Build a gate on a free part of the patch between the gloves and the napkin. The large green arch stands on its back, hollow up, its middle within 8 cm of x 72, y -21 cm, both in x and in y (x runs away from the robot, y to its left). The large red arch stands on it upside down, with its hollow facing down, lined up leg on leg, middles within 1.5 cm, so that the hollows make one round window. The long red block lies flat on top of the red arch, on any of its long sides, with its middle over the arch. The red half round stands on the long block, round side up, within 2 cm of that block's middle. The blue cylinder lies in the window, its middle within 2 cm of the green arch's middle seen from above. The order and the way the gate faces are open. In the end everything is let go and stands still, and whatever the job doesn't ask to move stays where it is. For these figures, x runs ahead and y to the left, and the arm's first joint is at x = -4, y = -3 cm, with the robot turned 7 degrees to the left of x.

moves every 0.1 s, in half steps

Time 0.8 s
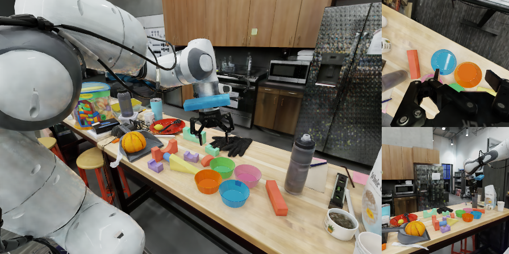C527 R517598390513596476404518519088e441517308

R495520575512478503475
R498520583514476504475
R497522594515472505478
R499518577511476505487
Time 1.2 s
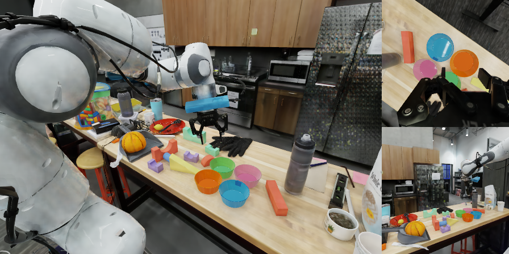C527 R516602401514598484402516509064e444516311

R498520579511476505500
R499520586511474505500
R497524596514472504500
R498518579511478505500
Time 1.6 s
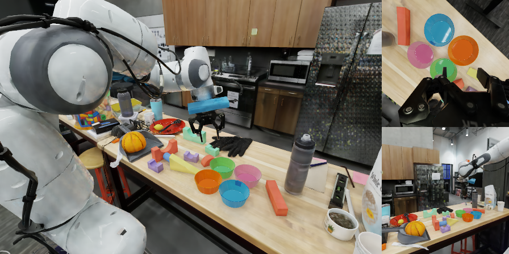C527 R516605412514599491401514498062e447516317

R499520581511478505500
R498520588513474506500
R498524598514472507500
R498520579510476507500
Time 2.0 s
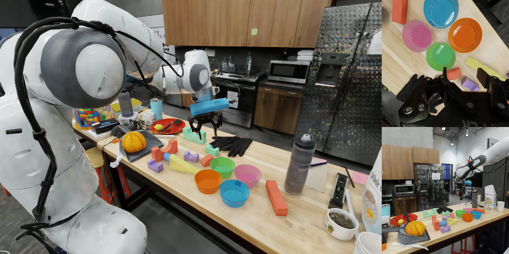C527 R515608423513599497402513488062e449517322

R499522581510476507500
R500522589512474508500
R499522599514472509500
R499518581510478507500
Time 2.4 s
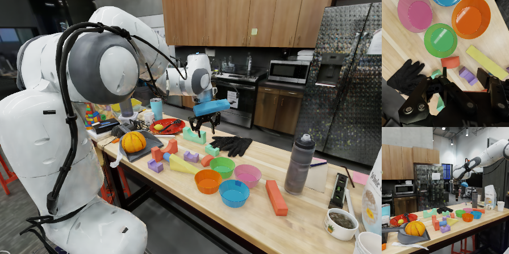C527 R514611434510599504403510477062e452518329

R500520584510476507500
R499522590510474507500
R497524600512470508500
R501520582510476507500
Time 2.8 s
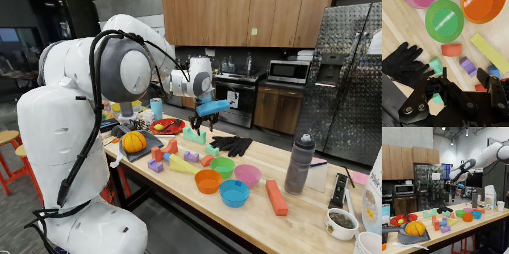C527 R513615447505599510407508464062e456521337

R501522587509476509500
R501522591511474510500
R499524601513470510500
R502520585510476507500
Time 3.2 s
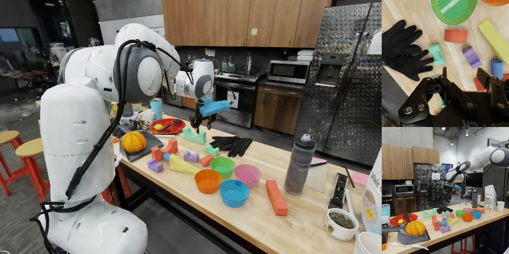C527 R512618458499599514412506453062e459524346

R503522588509476509500
R503522592511474510500
R503524601510470511500
R505520582508476511500
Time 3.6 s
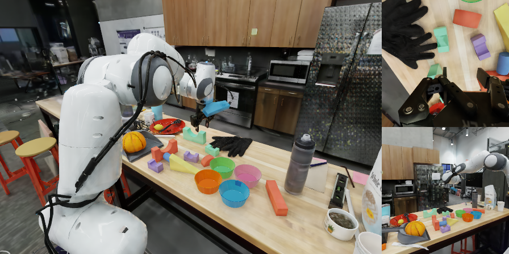C527 R511621469495598518418506444062e462529353

R505522582507476512500
R502524585507474514500
R500522593506470516500
R501518578505476513500
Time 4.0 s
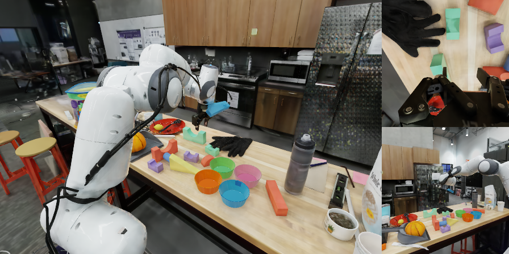C527 R510625482487597520426504433062e468537363

R501522582505474513500
R500522584507474514500
R499522586506472516500
R503518568505478513500
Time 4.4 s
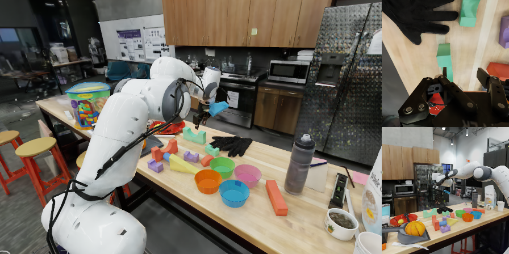C527 R509628491481596520433502426062e472546370

R505518560505482513500
R504516553504484511500
R502512547504484511500
R502512543504486511500
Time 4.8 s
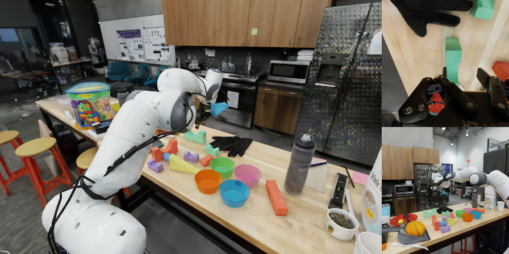C527 R509632499476595519440501420062e475558377

R503508530503490508500
R505510522503492508500
R505512513502494505500
R502514510502494505500
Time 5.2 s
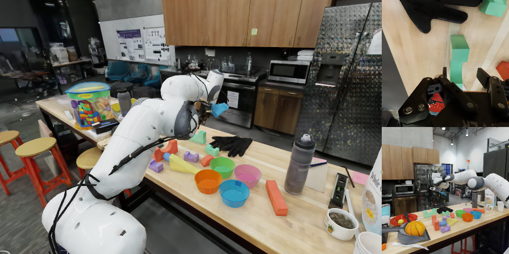C527 R509633502474595519442501419062e477564381

R500514504502494505500
R498516504502496505500
R499512502502496505500
R501506503502496505500
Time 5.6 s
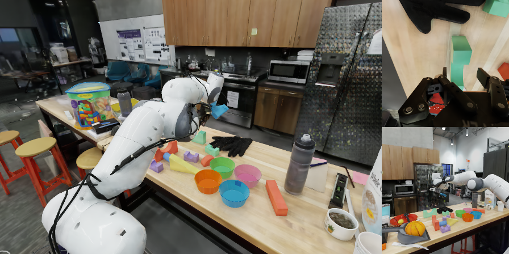C527 R509636503474595519442500418062e477567381

R501500503502496505500
hold
hold
hold
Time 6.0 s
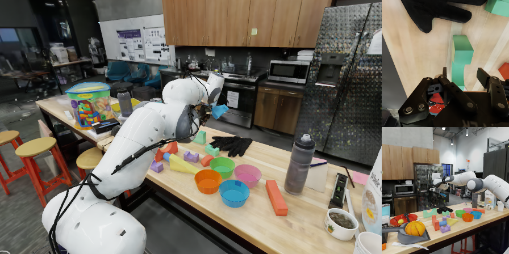C527 R509636504473594519443500418062e478568382

hold
hold
hold
hold
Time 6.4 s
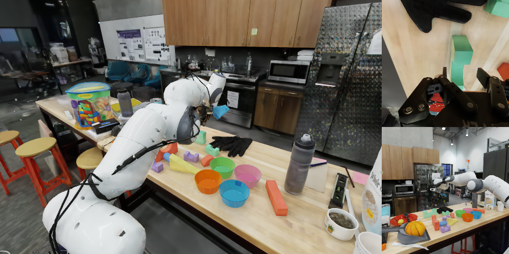C527 R509636503471594519444500417062e478569382

hold
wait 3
R503512493
R509524486499502497500
R509538486
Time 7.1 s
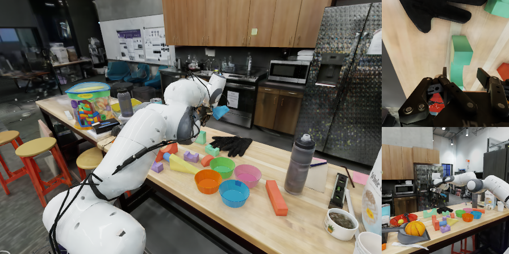C527 R509637503471594519444499417062e478569382

R508550488
R506554492
R505554494
R506548496
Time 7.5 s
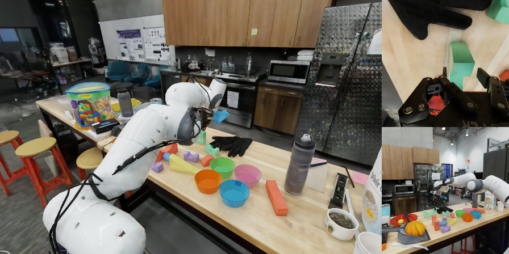C527 R510645502471594518444498417062e479569382

R505542498
R505532498
R505526498
R504518500504502497460
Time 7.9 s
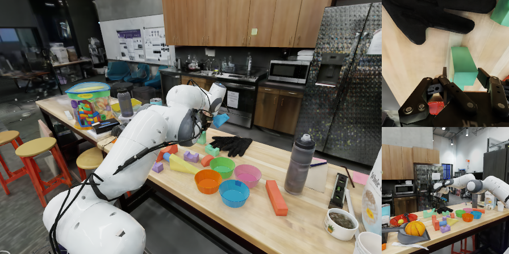C527 R510649502471594518444498417061e479570382

R504512500504502497460
R504508500504502497460
R504506500504502497460
R504504500504502497460
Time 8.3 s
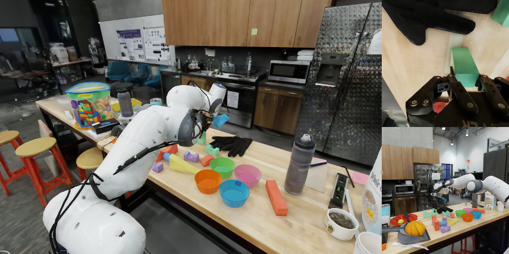C527 R510650502471594518444498417036e479570382

R505506498504502497464
R504484495501500498464
R502464492501500498464
R507440486501506498490
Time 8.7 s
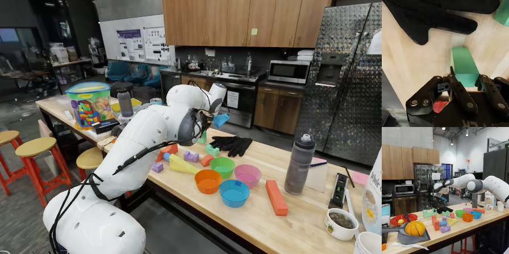C527 R511648503472594520443500418036e479569381

R513418477498512499490
R527416462498526499490
R536424446497538501490
R546450431495548502490
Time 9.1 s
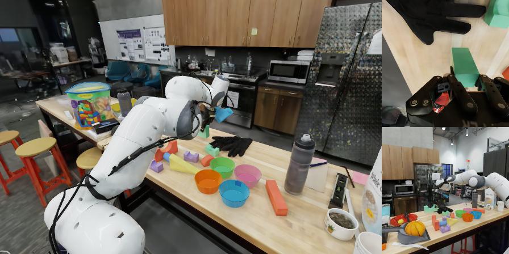C527 R516638500475593525435502424036e479561377

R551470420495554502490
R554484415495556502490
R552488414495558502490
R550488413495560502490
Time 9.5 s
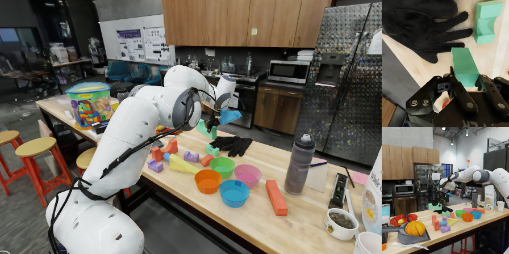C527 R526636491481593530417501444035e479551370

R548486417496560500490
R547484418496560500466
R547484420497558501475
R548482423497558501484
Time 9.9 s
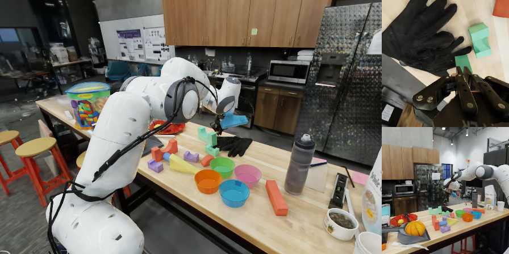C527 R536636480491594533405501470006e477543365

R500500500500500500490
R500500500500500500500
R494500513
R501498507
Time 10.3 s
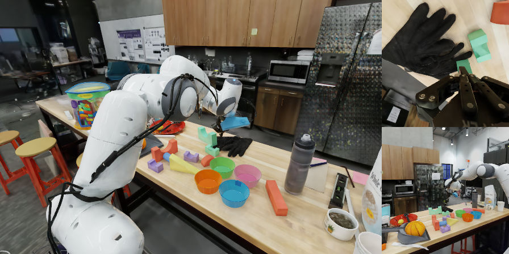C527 R537636478492594533404501472000e476541363

R503496508
R502496510
R500496509
R500496509
R500478509500502500540
R500458509500502500540
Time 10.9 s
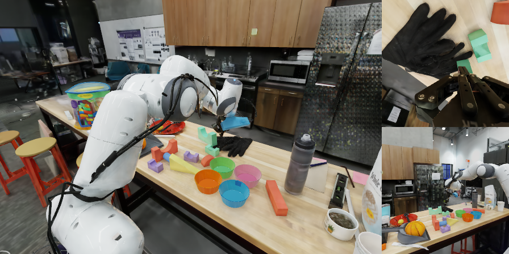C527 R538635478492594534404502473007e476541363

R495436515498498499540
R485420517496494500540
R470430530492486498540
R461446541488482497534
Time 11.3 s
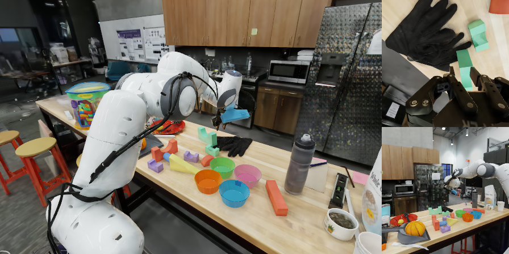C527 R537627481491593535405502470037e476541363

R454478551486476493526
R456502556486476493517
R463520555486478493509
R481522540489484495500
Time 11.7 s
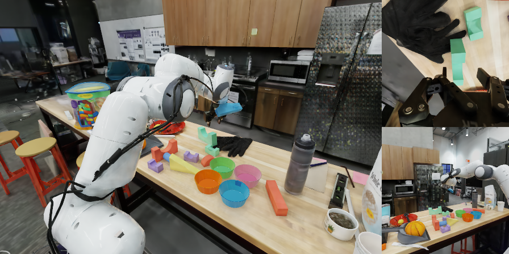C527 R527624489489595529409503458063e475544367

R491522533489486495500
R494518526492488494500
R493514523492488494500
R492512521492488494500
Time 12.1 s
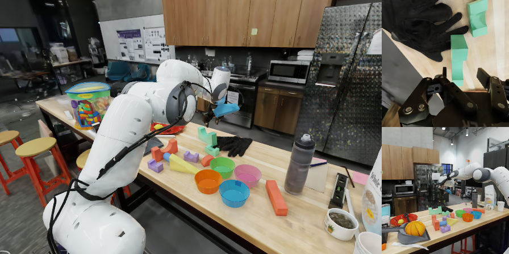C527 R525628493489596527411503454063e475549371

R496508514492490494500
R500510509493492497500
R503514504493492497500
R504516502495494497500
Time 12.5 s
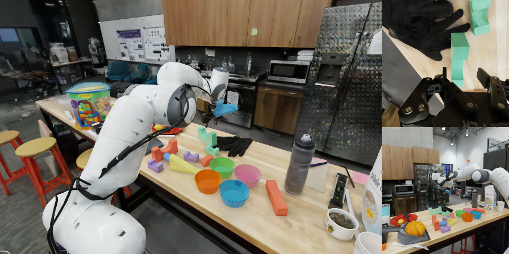C527 R525629494489596526412503453063e475551372

R502518501495494497500
R502516501495494496500
R502510501495494496500
R504504502495494496500
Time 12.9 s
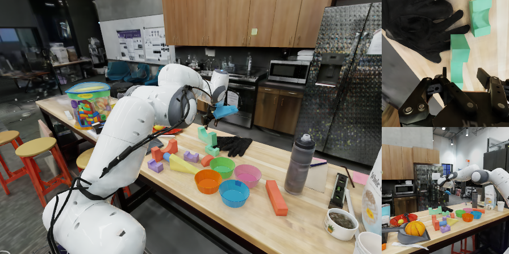C527 R524632494489596525412502452063e476552373

R504502502495496496500
R504500502495496496500
R504500502495496496500
hold
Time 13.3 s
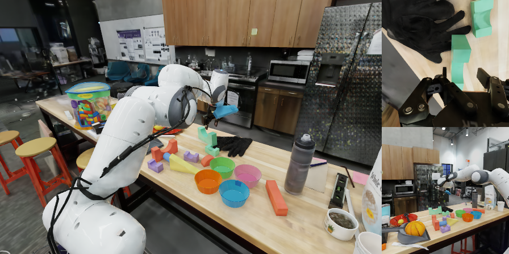C527 R525632494490596524413503451063e476552373

hold
hold
hold
hold
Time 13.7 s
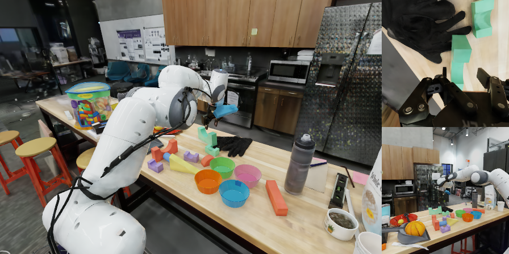C527 R525632495490597523413503450063e476553374

hold
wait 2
R503514495502500501500
R502528492
R502544490501498503500
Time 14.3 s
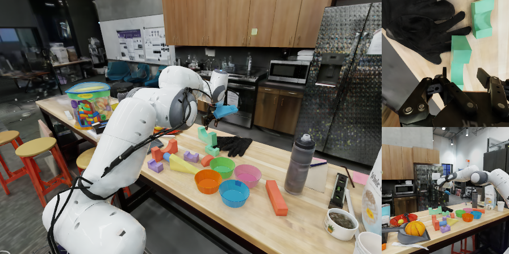C527 R525633494490597523413503450063e476553374

R505554489
R509558491
R507558494506498501500
R506552496506498501500
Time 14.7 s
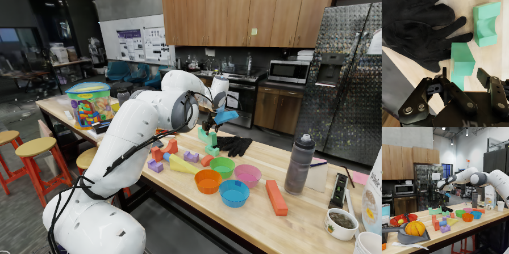C527 R526641493489597521414501450063e477556375

R502544496508500502500
R501532498508500502500
R499524497508500502500
R498514499508498502460
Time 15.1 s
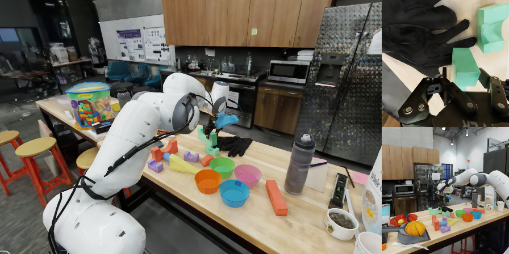C527 R526647493490597521413501450063e478557376

R498508499508498502460
R497504501508498502460
R498502499508500502460
R498502499507500503460
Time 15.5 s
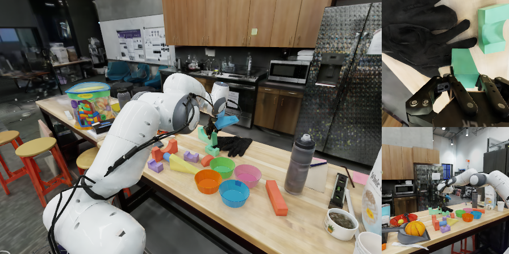C527 R526647493490597521414502449036e478557376

R498502499507500503464
R497482496505500503464
R496462494504500502464
R502436487502506501490
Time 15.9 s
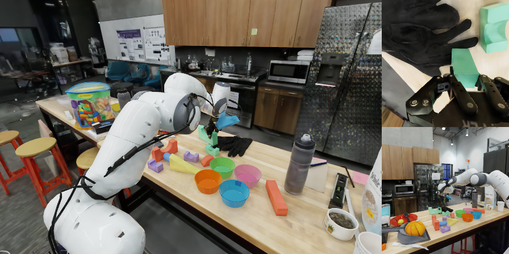C527 R527646493489596524414503450036e478556375

R506416478502510501490
R519420460501524503490
R528430440497536505490
R540456424497546505490
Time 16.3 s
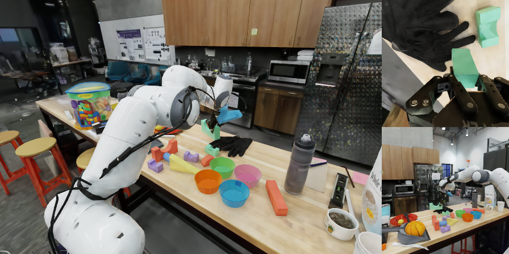C527 R531636490491596527409504458036e478551371

R548476417497552505490
R552490414500556504490
R552496414500558504490
R551496416501560503490
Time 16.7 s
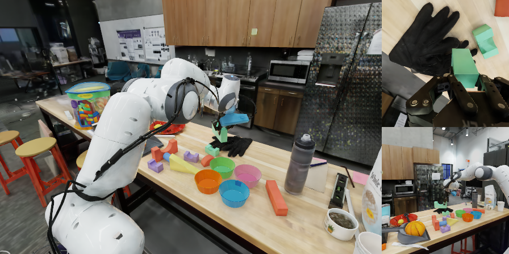C527 R540635481496596529402502480036e477545366

R550494418501560503490
R548492417503560504490
R549490419504558502490
R549490419504558502490
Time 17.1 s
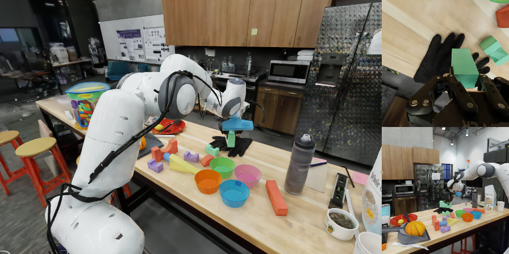C527 R551636468505595530401502511036e476540361

R550488422504558502490
R549488424504558502490
R551488425504560502490
R550490426504558500490
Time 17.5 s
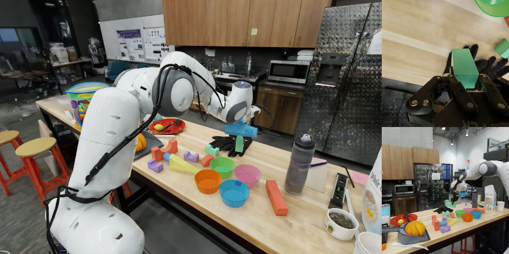C527 R560637457513595529408500539036e475537357

R549490428504558500490
R548494432503556499490
R542498440503550499490
R530496455502540496490
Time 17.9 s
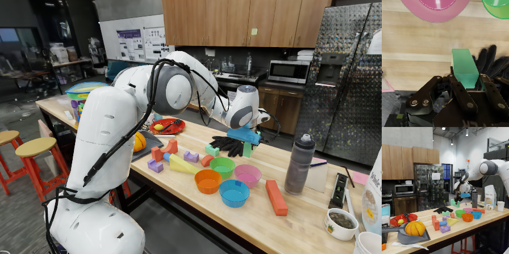C527 R568638447519594528419499559036e475535356

R523504466500530496490
R516508476499524497490
R511510481499520497490
R510506487499516497490
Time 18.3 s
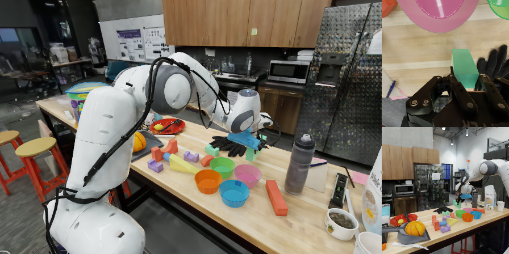C527 R571641442522594526428498569036e475535356

R509506495497510496490
R508506502497508496490
R507508503498506495490
R509512504498506495490
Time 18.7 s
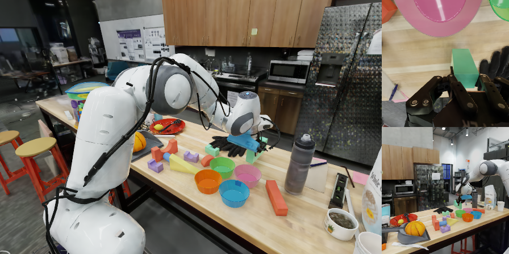C527 R571643441523594525430498571036e475535356

R509514504498506495490
R508512506497504496490
R507504508
R507498508
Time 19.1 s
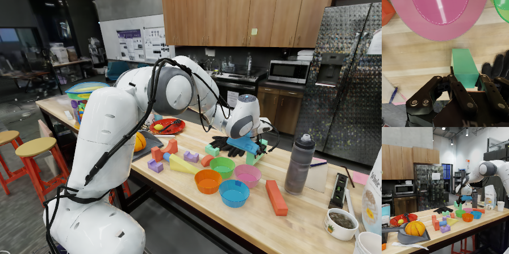C527 R571645440523594524430499571036e475536357

R508494511
R508492511
R508492511
R508492511
R509492509
R510494507
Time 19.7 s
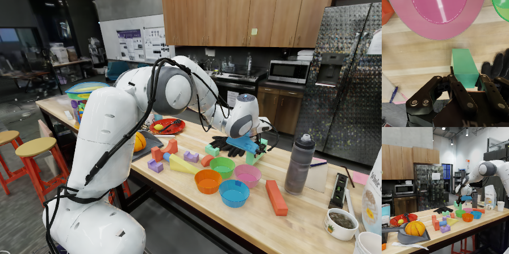C527 R571645441524594524430499572036e475536357

R509496504
R507500503
R504502502
hold
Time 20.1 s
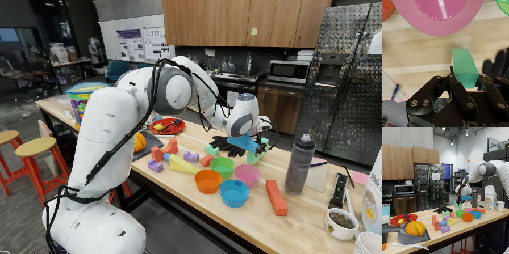C527 R572645442525594524431500572036e475537358

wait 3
R496500498
R496500498
R497500496
R497500496
R497500496
hold
hold
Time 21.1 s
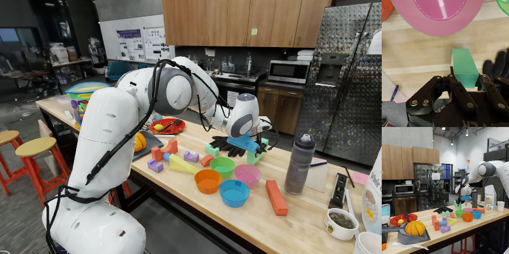C527 R572645442525594524431500572036e475537358

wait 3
R502512501
R504524502
R505534503
R507540503
R509532504
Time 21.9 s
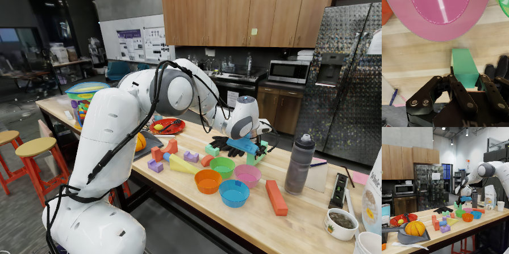C527 R572649441524595522431501572036e476538359

R512520508
R513510510505500498523
R512506512506500496523
R510506511505500498523
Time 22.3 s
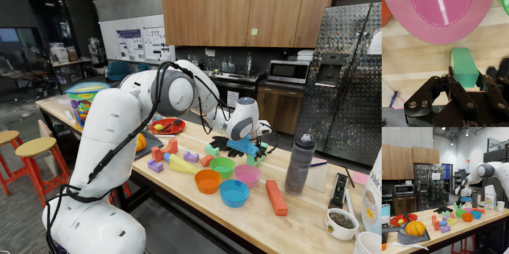C527 R572650441524595521431501572042e476538359

R510506511505500498516
R508486511505500498508
R505466509
R493434506502504501500
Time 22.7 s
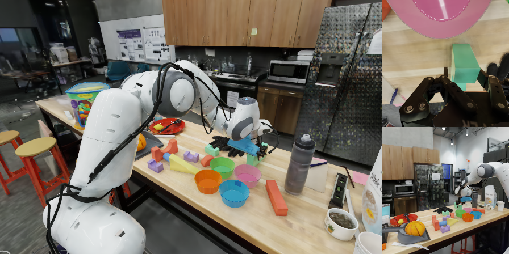C527 R574648442525594523431501573059e476538359

R479410503501508503500
R450406498497518505500
R426412492494526508500
R403438490491534509507
